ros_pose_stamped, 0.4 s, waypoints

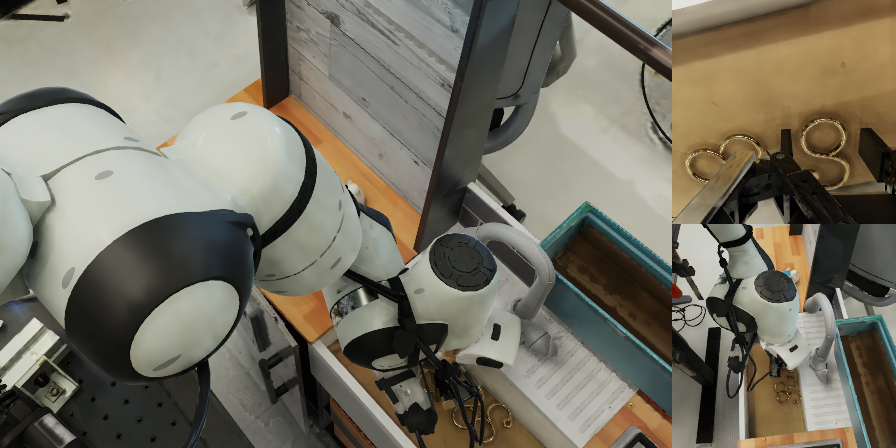R 599 -90 35, -2 -5 -100, 15 99 -5, 54. Camera 306 -251 1033, 30 38 -87, 79 -61 0
pose: {position: {x: 0.5989, y: -0.0897, z: 0.0345}, orientation: {x: -0.074, y: -0.997, z: 0.025, w: 0.009}}
gripper: {position: 0.0539}

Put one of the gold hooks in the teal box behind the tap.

pose: {position: {x: 0.6005, y: -0.0910, z: 0.0216}, orientation: {x: -0.074, y: -0.997, z: 0.025, w: 0.004}}
gripper: {position: 0.0538}
